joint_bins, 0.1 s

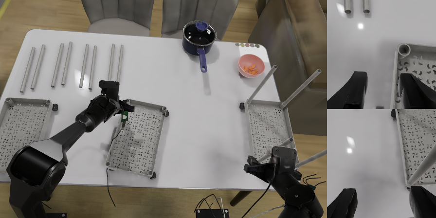R joints -45 51 -44 35 56 -46, 221 -346 228, 65 3 -76, -4 -100 -7, 50. L joints -25 115 -80 22 34 -38, 447 139 105, 55 -2 -83, -7 -100 -2, 30. Camera -3 -2 919, 48 -4 -88, 5 -100 8

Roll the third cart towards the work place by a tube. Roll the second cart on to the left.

112 128 129 139 131 109 141 126 125 133 126 129 130 81
